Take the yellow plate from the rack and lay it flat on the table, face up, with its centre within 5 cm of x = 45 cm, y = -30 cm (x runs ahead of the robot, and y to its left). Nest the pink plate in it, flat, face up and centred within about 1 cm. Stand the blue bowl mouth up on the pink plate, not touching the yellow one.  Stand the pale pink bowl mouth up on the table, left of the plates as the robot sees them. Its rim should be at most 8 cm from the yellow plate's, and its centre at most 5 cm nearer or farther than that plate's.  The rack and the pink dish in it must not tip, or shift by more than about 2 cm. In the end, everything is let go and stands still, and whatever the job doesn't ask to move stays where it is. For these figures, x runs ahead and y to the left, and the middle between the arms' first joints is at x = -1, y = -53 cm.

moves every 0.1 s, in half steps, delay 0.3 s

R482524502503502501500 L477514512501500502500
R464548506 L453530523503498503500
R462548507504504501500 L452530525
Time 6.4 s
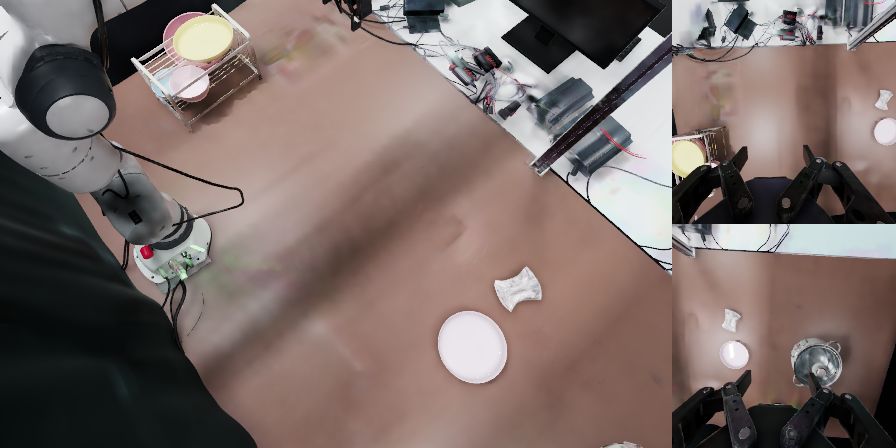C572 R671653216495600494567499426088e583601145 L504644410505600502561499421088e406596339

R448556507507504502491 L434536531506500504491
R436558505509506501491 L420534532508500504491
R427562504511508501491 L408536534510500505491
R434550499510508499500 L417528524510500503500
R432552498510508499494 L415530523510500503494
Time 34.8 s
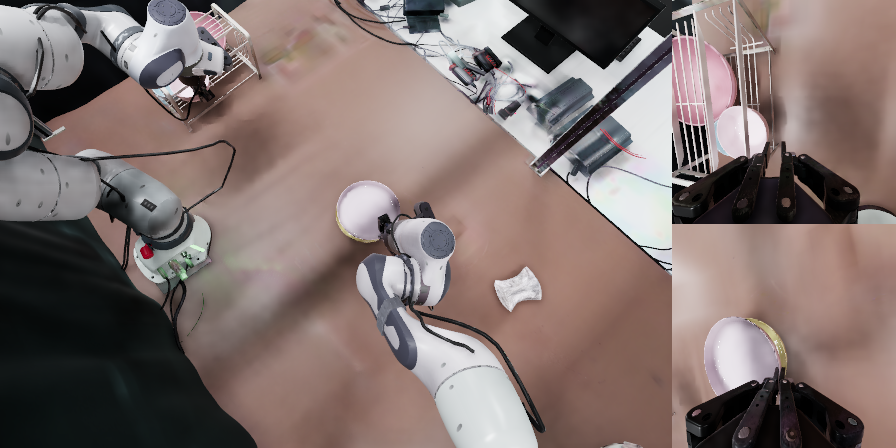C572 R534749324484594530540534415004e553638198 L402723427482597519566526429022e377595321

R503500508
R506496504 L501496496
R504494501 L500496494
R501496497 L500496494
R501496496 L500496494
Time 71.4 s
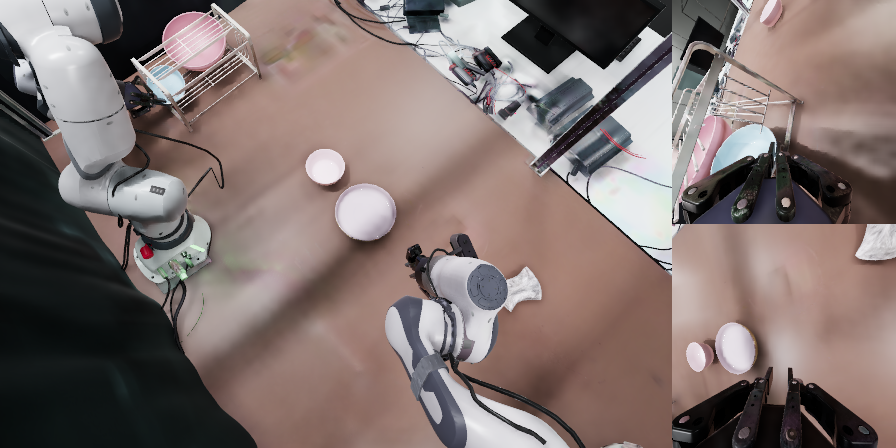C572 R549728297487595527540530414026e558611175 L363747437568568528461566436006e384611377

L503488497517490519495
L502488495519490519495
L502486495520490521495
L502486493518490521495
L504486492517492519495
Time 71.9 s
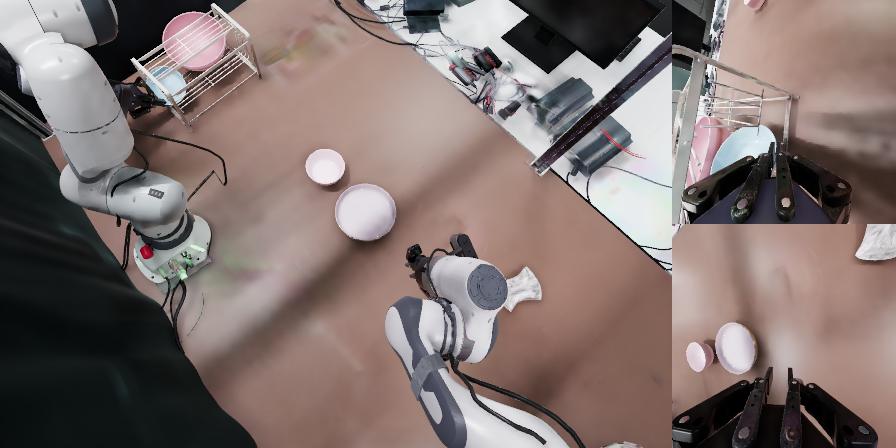C572 R549728297487595527540530414026e558611175 L363748437558574534453565440006e386606370

L506484494517492519495
L504484492519492519495
L504484492519492519495
L501482489515492518495
L497482486512492517495
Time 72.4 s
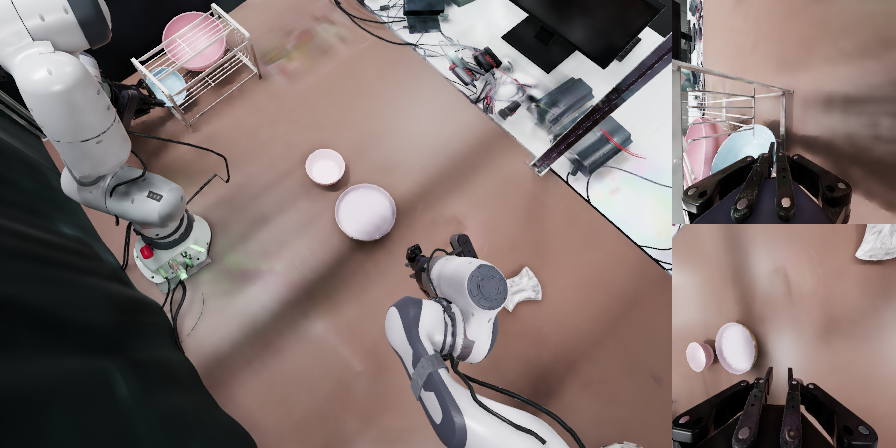C572 R549728297487595527540530414026e558611175 L362748437549578540446563444006e386603364

L492480484506492517495
L488478479501492515495
L485476475498494513495
L484476472494494513495
L481476470491494511495
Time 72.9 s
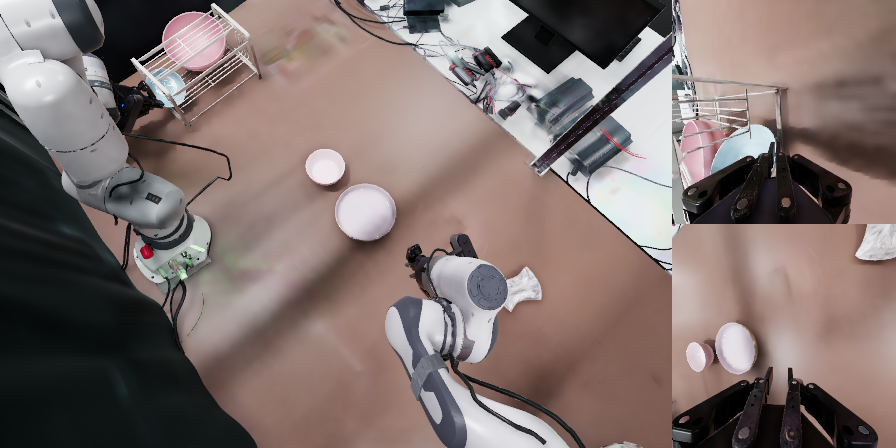C572 R549728297487595527540530414026e558611175 L360748435540581543440559446006e386601359

L484474472491494511495
L484476472493494511495
L484476472494494508495
L483480470498492505495
L481480470499492504495
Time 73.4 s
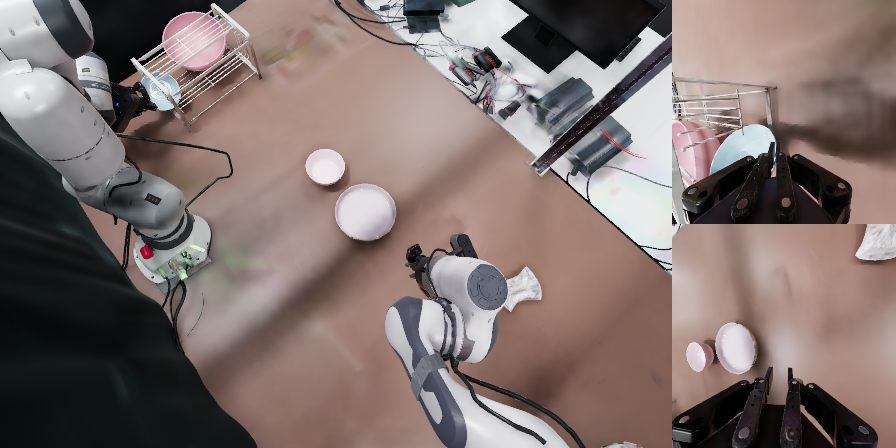C572 R549728297487595527540530414026e558611175 L355746431533587536435548442006e384599354

L479482469501492502495
L479482469501492502495
L474482467501492502495
L471482465503492501495
L468480462504492501495
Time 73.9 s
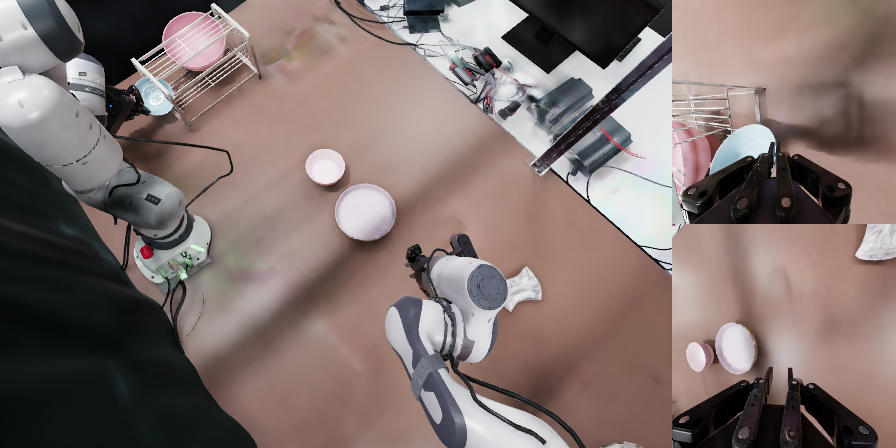C572 R549728297487595527540530414026e558611175 L351747426530590532434544439006e382598351

L467478459506492498495
L477470453506508494495
L488464451506524487495
L499458454506534481495
L502456463508534480495
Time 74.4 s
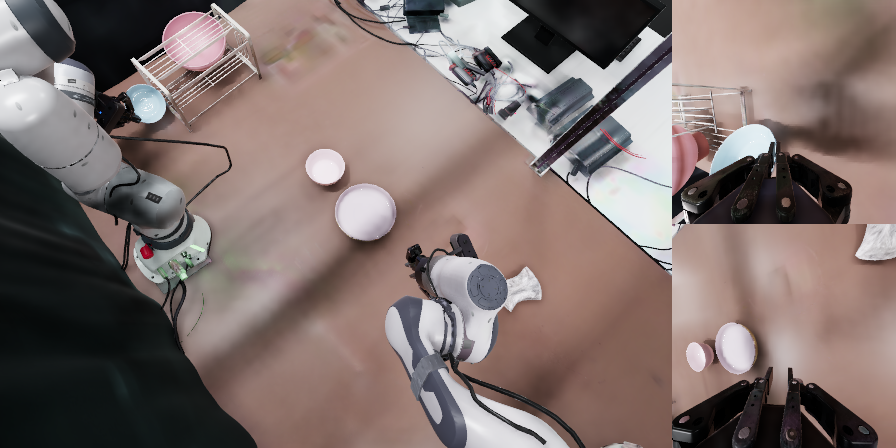C572 R549728297487595527540530414026e558611175 L343747417530591528431541440006e379597347

L500458475509532484495
L499466492509522490495
L501472496508518493495
L501476496507518496495
L499478490506518494495
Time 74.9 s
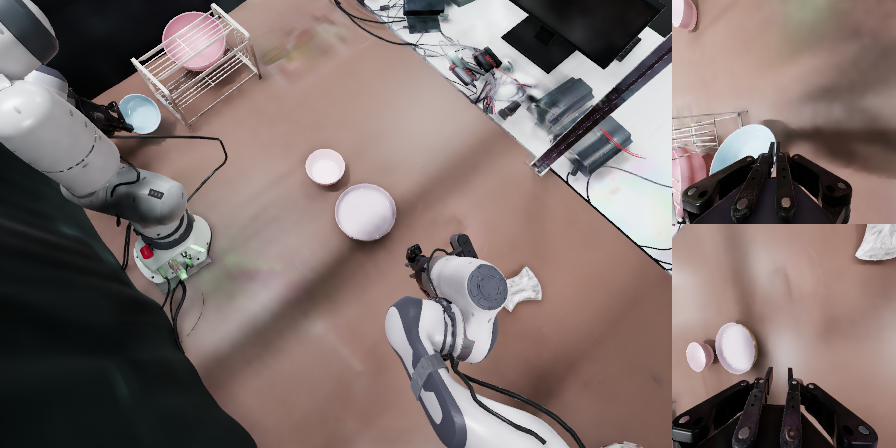C572 R549728297487595527540530414026e558611175 L343743409543588520425548453006e376597344

L496478489506518494495
L494480487506518494495
L491482486504518494495
L491488492503512497495
L489492498502508499495
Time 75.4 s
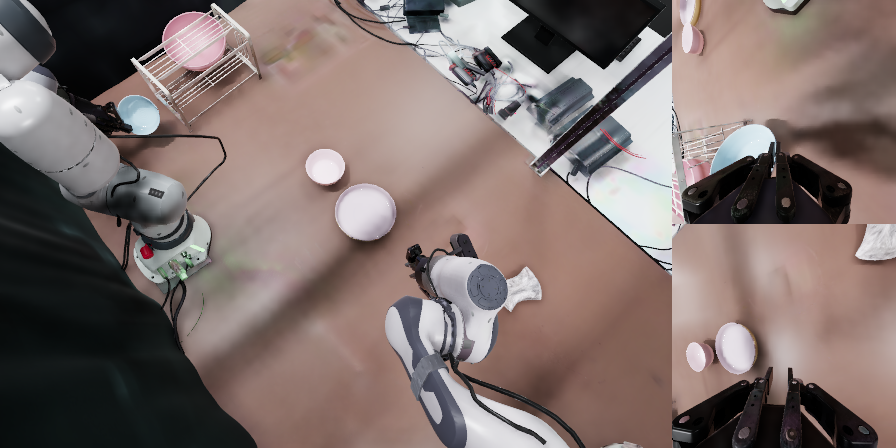C572 R549728297487595527540530414026e558611175 L344740407549586516423551462006e376597344

L489498499
L490498501
L492500501
L492498501
L492498501
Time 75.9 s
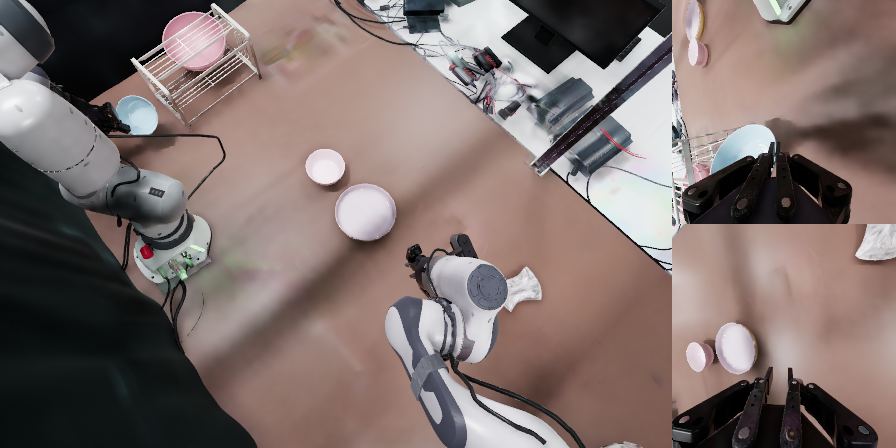C572 R549728297487595527540530414026e558611175 L344739406551585514422553466006e376597344

L494498502
hold
hold
hold
hold
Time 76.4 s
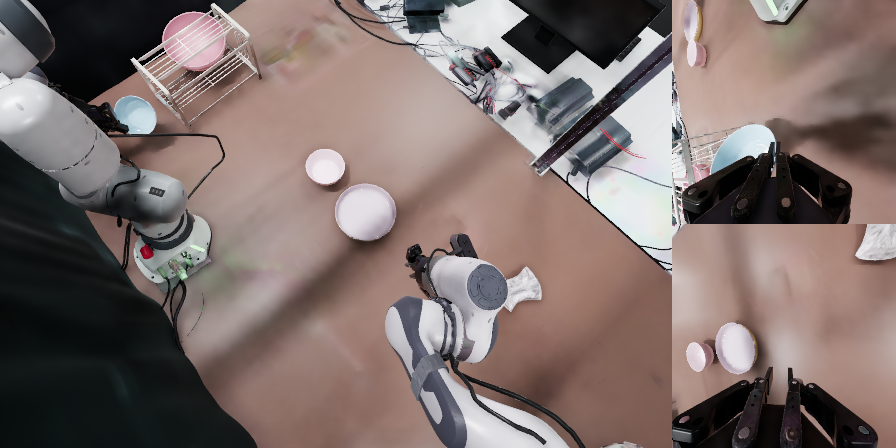C572 R549728297487595527540530414026e558611175 L343739406551585515422553467006e376597344

hold
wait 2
L509484495500516500495
L518468492502532499495
L526454491502546499495
L533442497506552498495
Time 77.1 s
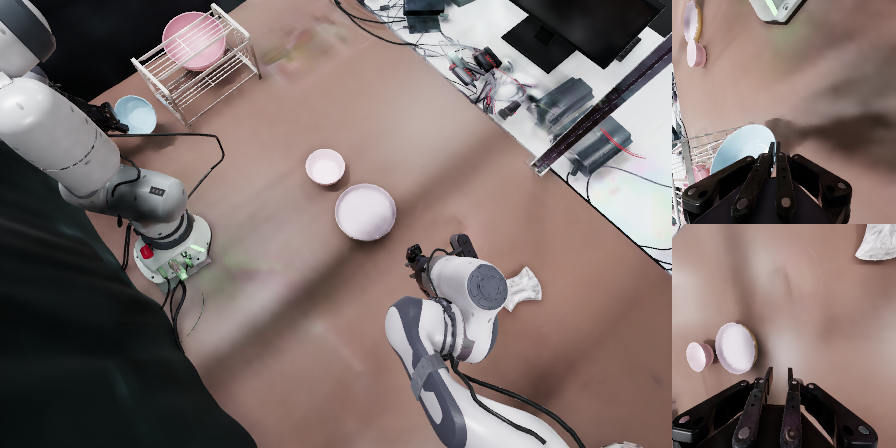C572 R549728297487595527540530414026e558611175 L343739405551585511420552470006e376597344

L541436503508552497495
L546432505509554495495
L552434503511554494495
L554438503511554494495
L556442502511556494495
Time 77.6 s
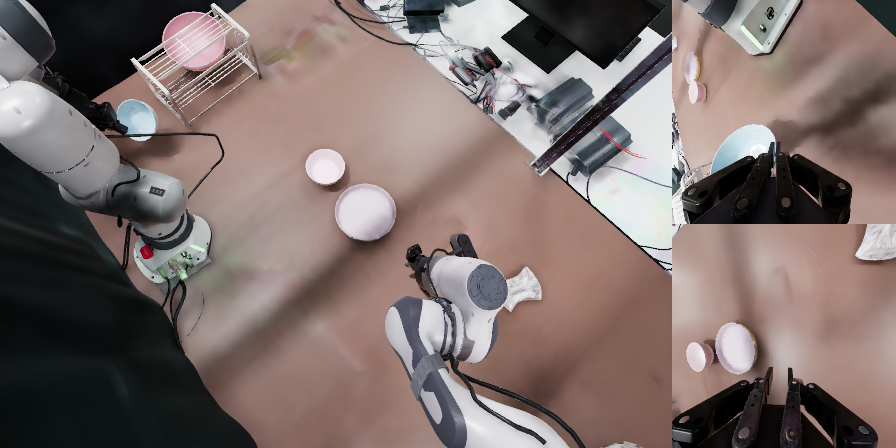C572 R549728297487595527540530414026e558611175 L346732402552585493414551493006e376597342

L556444502509556495495
L558446501509556495495
L558450501509556497495
L572446501505554496495
L586442498502552493495
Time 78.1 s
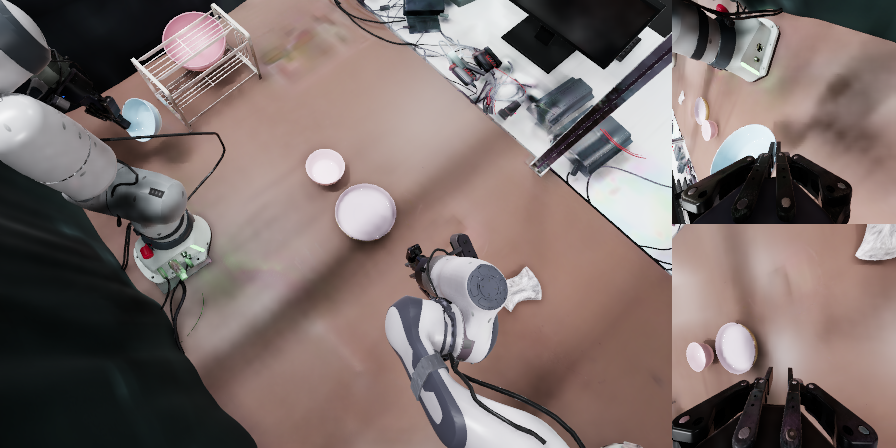C572 R549728297487595527540530414026e558611175 L354723400547584473420553527006e376596338

L578448499500540494495
L584452499498534494495
L588458497496532495495
L598458496494534496495
L580466498497526497495
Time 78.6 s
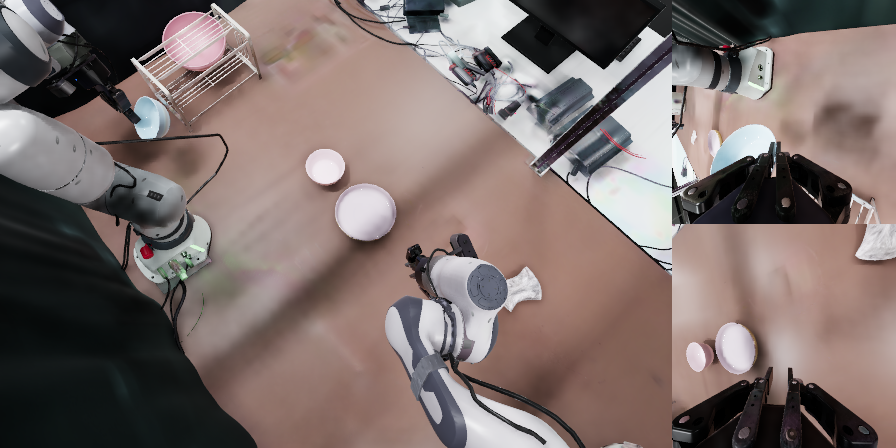C572 R549728297487595527540530414026e558611175 L364717399540582459431556545006e377596336

L582472499497524499495
L586476498495524498495
L596476497493526498495
L587478500495522498495
L594482504493522498495
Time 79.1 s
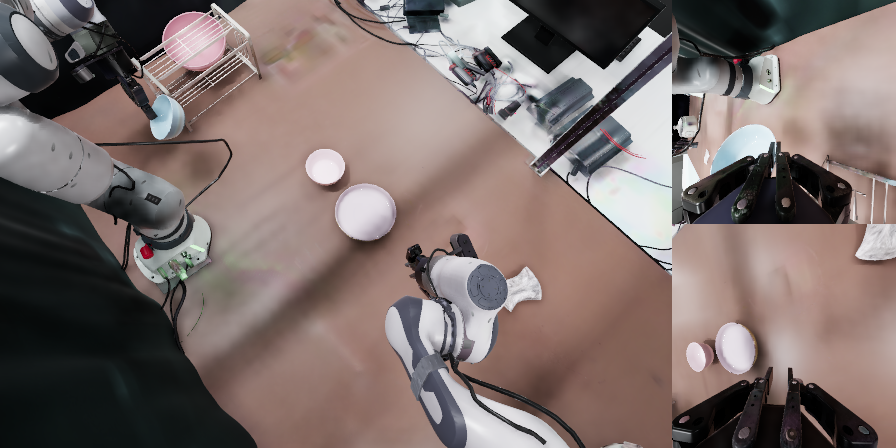C572 R549728297487595527540530414026e558611175 L378713399533578447442561554006e380595337

L599484506492520496495
L608486505490522497495
L594490508490518497495
L596492509489520499495
L601492510487520498495
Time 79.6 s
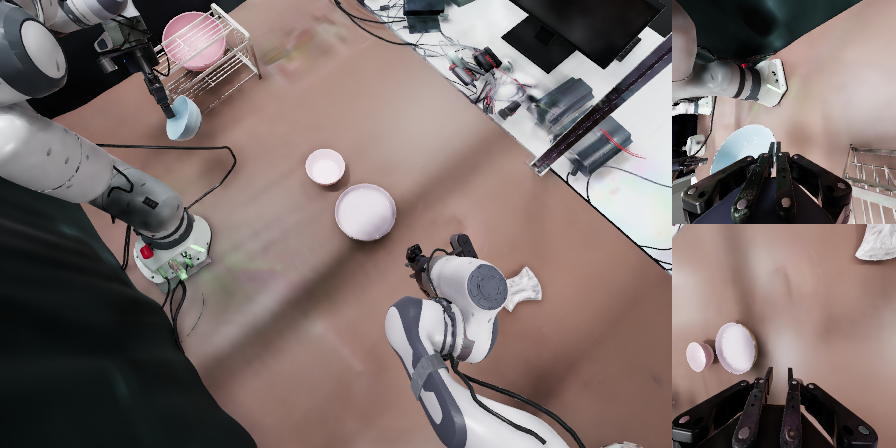C572 R549728297487595527540530414026e558611175 L393709397523575438453564560006e383595339

L609490509487524498495
L594494510489520498495
L596494509489522498495
L599494506488522496495
L608492505487524494495
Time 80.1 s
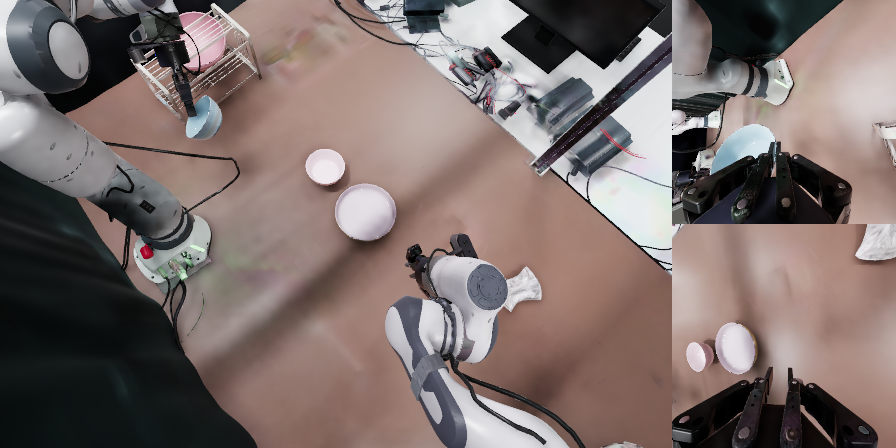C572 R549728297487595527540530414026e558611175 L410708397511570430463569563006e391596346

L593494506489522493495
L594496504490524495495
L597498500487526494495
L607498497487528494495
L593500500489522493495
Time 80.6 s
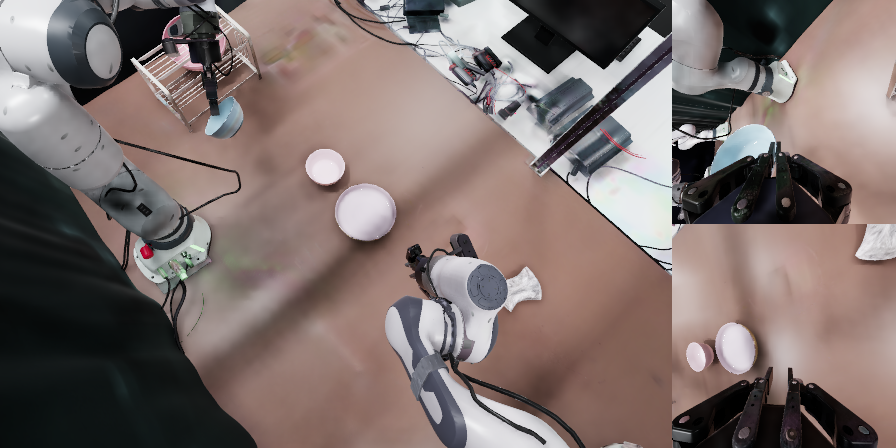C572 R549728297487595527540530414026e558611175 L423707397501565424472573562006e399599353

L596504497487524494495
L599506493487524494495
L606506489485528494495
L590506492490522495495
L594510489493520498495
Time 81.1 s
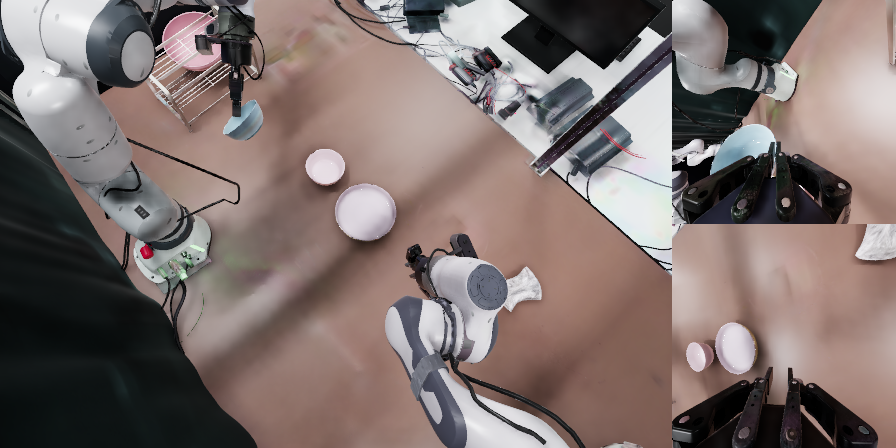C572 R549728297487595527540530414026e558611175 L437707396488559420483578560006e409603359

L596512484498518501495
L603512480501518502495
L588508480503512501495
L591510475509508508495
L594514472515504514495
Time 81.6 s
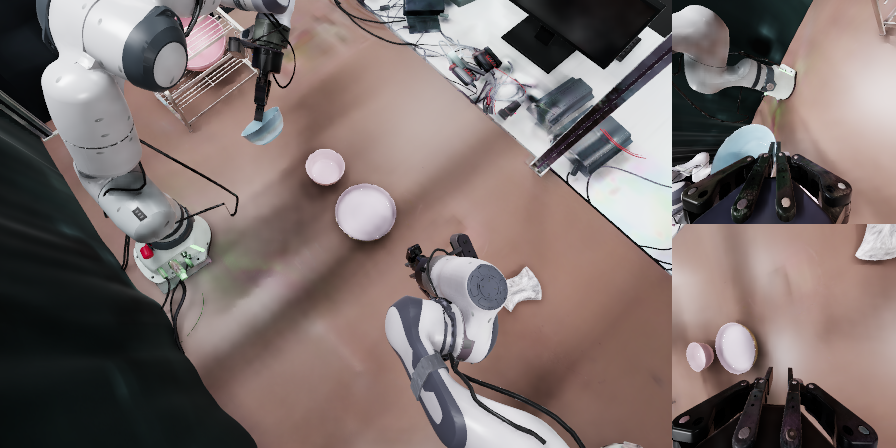C572 R549728297487595527540530414026e558611175 L452709393475556421493580559006e419608363

L603518469522504516495
L592520473521502512495
L593528470524504513495
L591534469526504514495
L594538466529504516495
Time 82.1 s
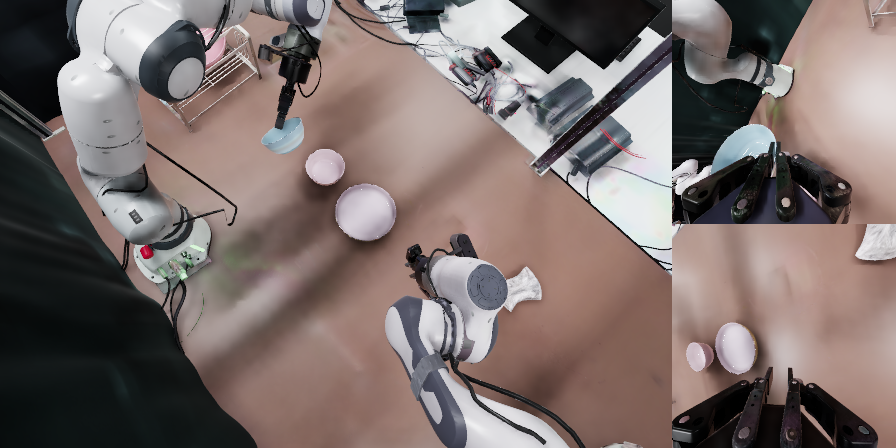C572 R549728297487595527540530414026e558611175 L466711388465559427491576565006e426611362

L581534472525504512495
L579536471526506514495
L579540471526506514495
L584544467529508516495
L575538472525506512495
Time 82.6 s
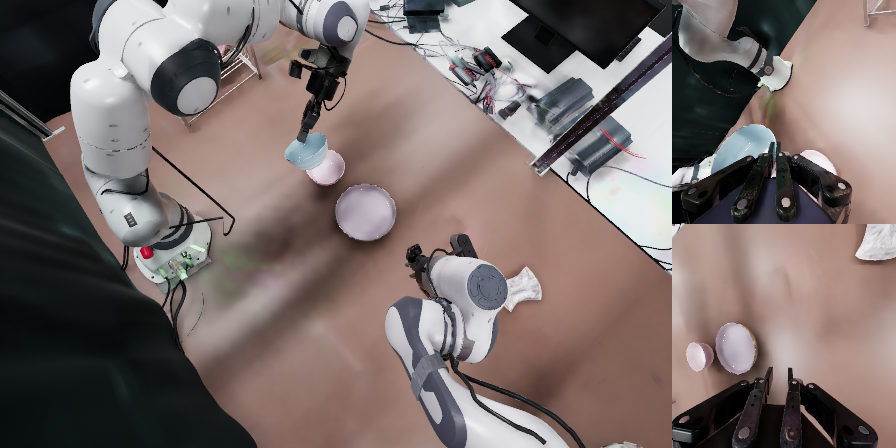C572 R549728297487595527540530414026e558611175 L480717381457564436487566574006e434614358

L578540467526508514495
L579542466528508514495
L587544464530508515495
L576540470527506512495
L579540466527508512495
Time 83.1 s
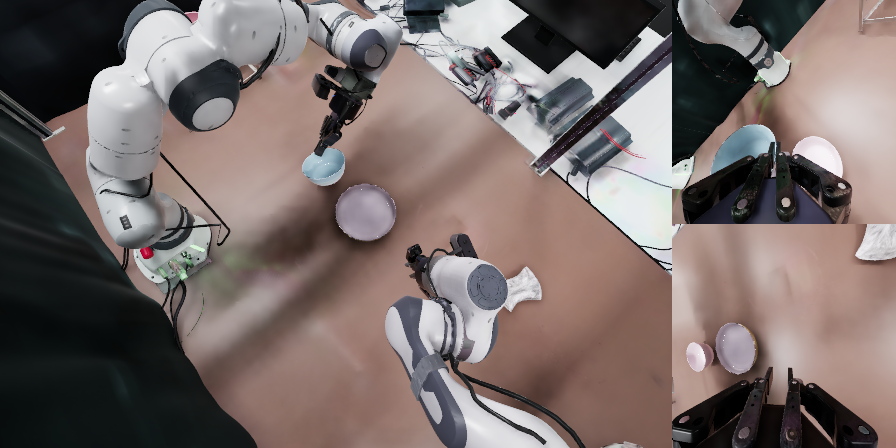C572 R549728297487595527540530414026e558611175 L490722375448566445485556582006e441619356

L581542466527508512495
L586542462528508514495e574572456
L589542457529508516495e578584450
L583538459527508516495
L577534461524508515495
